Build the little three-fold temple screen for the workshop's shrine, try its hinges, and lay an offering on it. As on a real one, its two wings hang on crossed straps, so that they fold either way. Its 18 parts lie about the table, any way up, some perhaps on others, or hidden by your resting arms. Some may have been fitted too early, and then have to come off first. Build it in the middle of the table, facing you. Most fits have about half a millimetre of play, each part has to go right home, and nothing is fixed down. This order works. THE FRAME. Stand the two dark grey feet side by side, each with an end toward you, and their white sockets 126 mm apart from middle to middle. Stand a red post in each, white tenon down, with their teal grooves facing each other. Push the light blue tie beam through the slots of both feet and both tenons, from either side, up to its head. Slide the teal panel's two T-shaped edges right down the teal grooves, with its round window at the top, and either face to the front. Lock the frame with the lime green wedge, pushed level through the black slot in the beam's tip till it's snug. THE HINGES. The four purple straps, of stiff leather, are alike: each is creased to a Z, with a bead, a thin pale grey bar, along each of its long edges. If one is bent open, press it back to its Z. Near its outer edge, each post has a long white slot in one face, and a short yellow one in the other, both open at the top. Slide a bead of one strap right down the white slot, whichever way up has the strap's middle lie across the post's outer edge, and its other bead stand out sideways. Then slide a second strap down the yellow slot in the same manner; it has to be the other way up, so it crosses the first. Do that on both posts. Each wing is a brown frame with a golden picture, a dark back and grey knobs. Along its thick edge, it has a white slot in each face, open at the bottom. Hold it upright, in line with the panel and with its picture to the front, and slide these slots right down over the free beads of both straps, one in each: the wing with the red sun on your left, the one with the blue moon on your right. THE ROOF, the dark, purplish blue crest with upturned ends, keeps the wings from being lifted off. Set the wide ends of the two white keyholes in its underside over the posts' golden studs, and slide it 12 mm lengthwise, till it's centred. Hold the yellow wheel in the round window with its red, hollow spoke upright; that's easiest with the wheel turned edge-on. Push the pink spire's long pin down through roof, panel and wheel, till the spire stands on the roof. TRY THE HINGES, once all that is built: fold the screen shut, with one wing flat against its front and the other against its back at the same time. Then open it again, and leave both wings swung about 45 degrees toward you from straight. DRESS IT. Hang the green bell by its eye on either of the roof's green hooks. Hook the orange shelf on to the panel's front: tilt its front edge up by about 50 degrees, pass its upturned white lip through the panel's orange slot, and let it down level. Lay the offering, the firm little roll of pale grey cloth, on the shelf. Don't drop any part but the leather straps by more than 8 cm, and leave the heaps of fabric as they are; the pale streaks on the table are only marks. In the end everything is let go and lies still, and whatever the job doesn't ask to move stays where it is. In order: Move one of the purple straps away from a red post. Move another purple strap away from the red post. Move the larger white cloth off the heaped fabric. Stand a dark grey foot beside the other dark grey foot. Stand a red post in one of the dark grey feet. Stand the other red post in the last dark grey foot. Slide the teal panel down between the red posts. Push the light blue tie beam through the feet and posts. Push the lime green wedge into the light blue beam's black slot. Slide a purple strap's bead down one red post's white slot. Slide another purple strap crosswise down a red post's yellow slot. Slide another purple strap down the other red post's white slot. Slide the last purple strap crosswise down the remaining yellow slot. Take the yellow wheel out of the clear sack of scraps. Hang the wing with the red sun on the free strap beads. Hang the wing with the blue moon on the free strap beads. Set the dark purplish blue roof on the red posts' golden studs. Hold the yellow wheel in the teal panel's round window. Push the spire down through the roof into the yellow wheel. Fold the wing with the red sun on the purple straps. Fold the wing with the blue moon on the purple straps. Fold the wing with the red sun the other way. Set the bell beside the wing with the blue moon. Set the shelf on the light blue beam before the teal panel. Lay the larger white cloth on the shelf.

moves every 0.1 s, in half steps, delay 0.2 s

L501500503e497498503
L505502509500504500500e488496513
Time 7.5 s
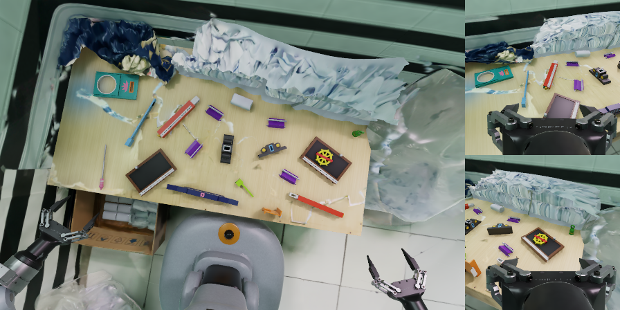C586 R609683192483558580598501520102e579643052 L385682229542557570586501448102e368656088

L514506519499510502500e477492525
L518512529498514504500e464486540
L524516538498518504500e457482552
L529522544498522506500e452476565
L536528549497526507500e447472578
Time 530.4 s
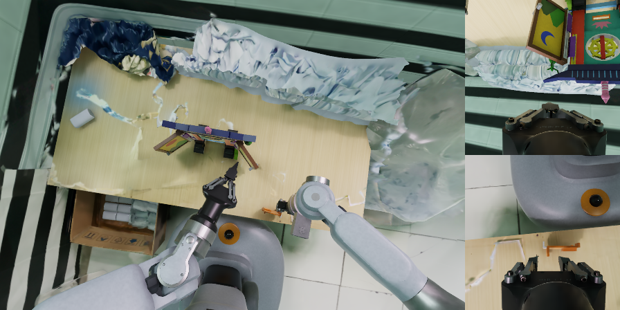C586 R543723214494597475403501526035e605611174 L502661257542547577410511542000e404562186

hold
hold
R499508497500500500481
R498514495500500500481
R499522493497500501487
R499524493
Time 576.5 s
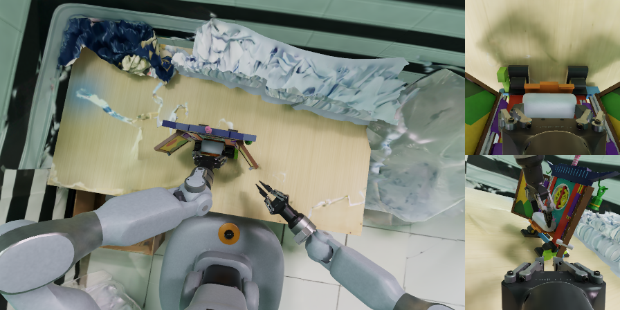C586 R520726240433528569561468573016e616634157 L478727273508583555401498517083e412596219

L499496497500500500506
L498470480
L494444463
L500456474
L502484490
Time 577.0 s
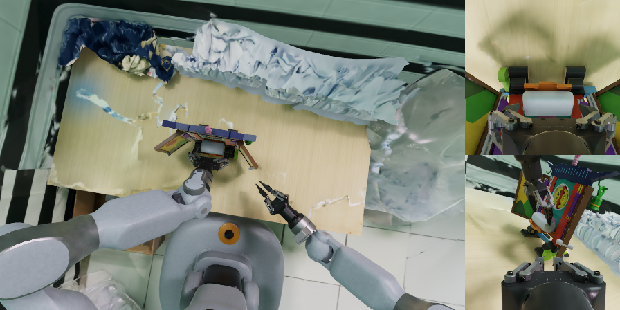C586 R520726240433528569561468573016e616634157 L477722270508583555401498517101e411594218

L497500497
L499500497
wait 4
R525476486500500500540 L489480474
R548452472500500500540 L478462448
R562438469500502500540 L474454436
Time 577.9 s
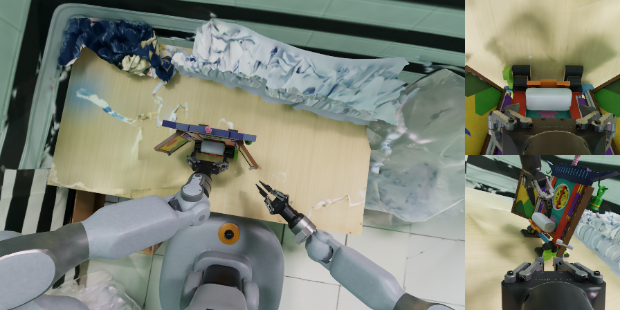C586 R521725239432528568560468573027e618632152 L476719267508583555401498517101e407589214

R560434468502502501540 L473454433
R538456485504502502540 L475458438
R513482501502502501530 L480466449
R498496499500500500515 L484472459
R498498499500500500505 L489484478
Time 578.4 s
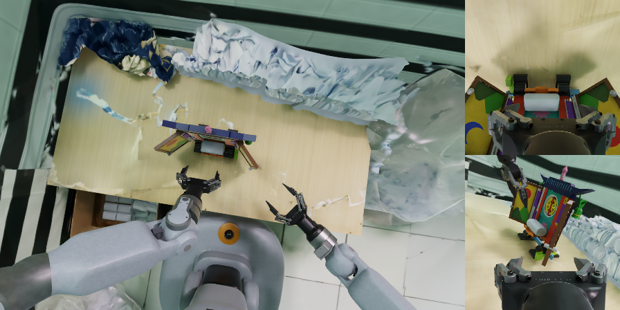C586 R533714233433528569561468573097e622628132 L470708251508583555401498517101e399582205

L492488484
L490488481
L491486479
L492488484
Re500508489 L495490487
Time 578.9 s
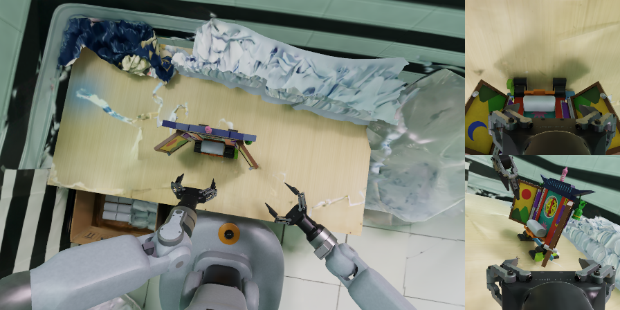C586 R532714233433528569561468573101e622628132 L468704246508583555401498517101e395579200

Re500508489 L496494490
L495496491
L497496492
L497496492
L497494492
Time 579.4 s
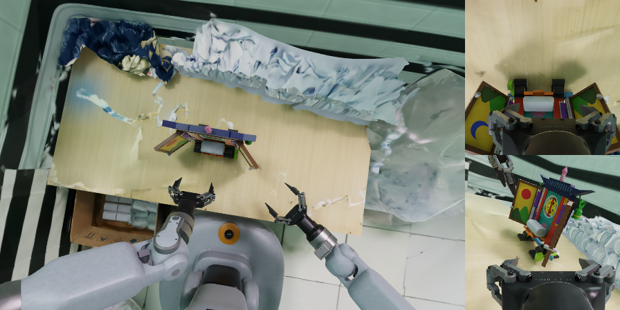C586 R533714233433528569561468572101e622629131 L467702243508583555401498517101e393578198

L496494494
L499498497
hold
hold
hold
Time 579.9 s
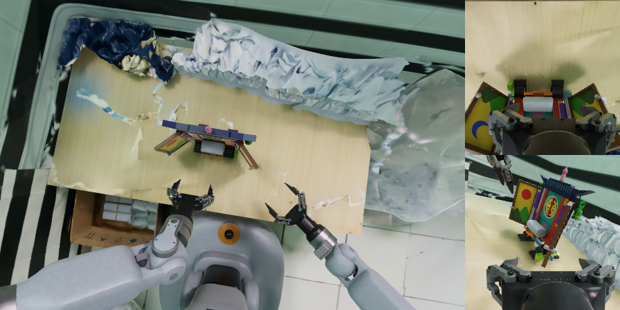C586 R532714233433528569561468573101e622629130 L466701242508583555401498517101e392577196

hold
hold
hold
hold
hold
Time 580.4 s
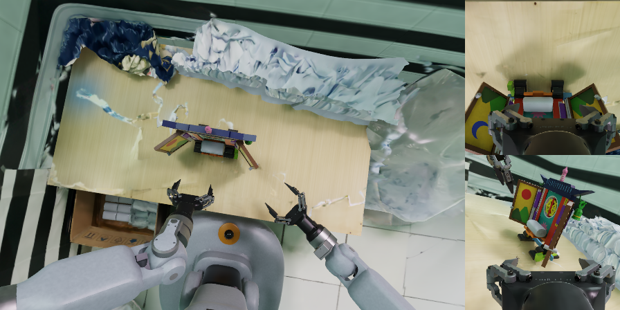C586 R532714233433528569561468573101e622629130 L466701242508583555401498517101e392577197

hold
hold
hold
hold
hold
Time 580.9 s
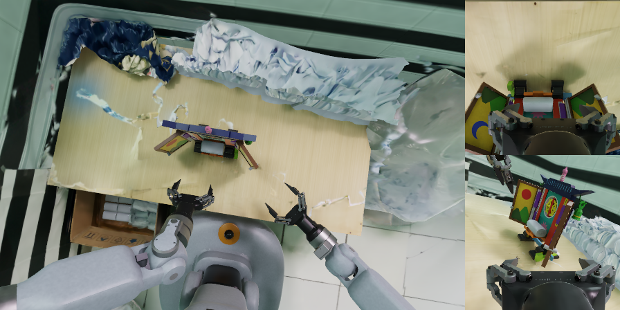C586 R532714233433528569561468573101e622629130 L466701242508583555401498517101e392577197

done
